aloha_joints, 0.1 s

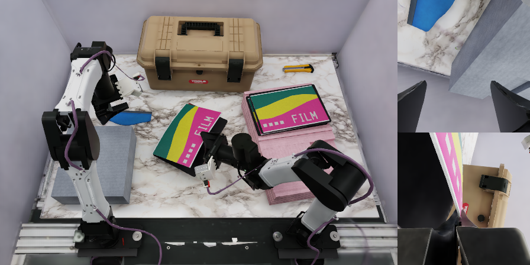R joints 45 97 29 51 -15 -95, 301 9 113, 47 84 -29, 14 25 96, 2. L joints 1 117 109 -80 0 65, 383 349 146, 3 2 -100, -90 -44 -4, 85. Camera -156 25 960, 49 0 -87, 0 -100 0
[0.012, 2.038, 1.897, -1.395, -0.001, 1.141, 0.99, 0.777, 1.696, 0.509, 0.892, -0.262, -1.666, 0.02]

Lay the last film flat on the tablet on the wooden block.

[-0.045, 2.121, 1.948, -1.331, 0.015, 1.359, 1.00, 0.770, 1.709, 0.484, 0.925, -0.254, -1.663, 0.00]
